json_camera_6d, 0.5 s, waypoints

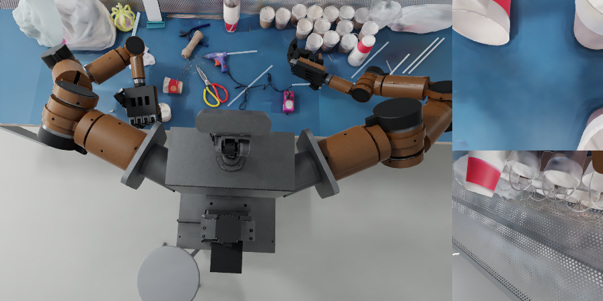R 384 -448 1274, 46 -84 29, 80 53 27, 94, tips -96 -65 156, -136 -163 151, -111 -183 149, -37 -90 43, -19 -109 34. L -374 -144 1275, -10 7 99, 66 75 2, 0, tips -100 85 137, -86 94 123, -45 84 113, -37 90 43, -18 109 35. Camera 1251, 0 -22 -97
{"right": {"position": [0.384, -0.448, 1.274], "rotation": [0.378, -0.108, -0.919, 0.803, 0.532, 0.268], "gripper": 0.094, "thumb": [-0.096, -0.065, 0.156], "index": [-0.136, -0.163, 0.151], "middle": [-0.111, -0.183, 0.149], "ring": [-0.037, -0.090, 0.043], "little": [-0.019, -0.109, 0.034]}, "left": {"position": [-0.374, -0.144, 1.275], "rotation": [0.744, -0.657, 0.126, 0.660, 0.751, 0.015], "gripper": 0.000, "thumb": [-0.100, 0.085, 0.137], "index": [-0.086, 0.094, 0.123], "middle": [-0.045, 0.084, 0.113], "ring": [-0.037, 0.090, 0.043], "little": [-0.018, 0.109, 0.035]}}

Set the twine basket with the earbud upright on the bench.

{"right": {"position": [0.390, -0.453, 1.276], "rotation": [0.364, -0.105, -0.925, 0.808, 0.529, 0.259], "gripper": 0.093, "thumb": [-0.096, -0.064, 0.157], "index": [-0.136, -0.162, 0.151], "middle": [-0.111, -0.183, 0.149], "ring": [-0.037, -0.090, 0.043], "little": [-0.019, -0.109, 0.034]}, "left": {"position": [-0.374, -0.142, 1.280], "rotation": [0.745, -0.655, 0.127, 0.659, 0.752, 0.016], "gripper": 0.000, "thumb": [-0.100, 0.085, 0.137], "index": [-0.086, 0.094, 0.123], "middle": [-0.045, 0.084, 0.113], "ring": [-0.037, 0.090, 0.043], "little": [-0.018, 0.109, 0.036]}}
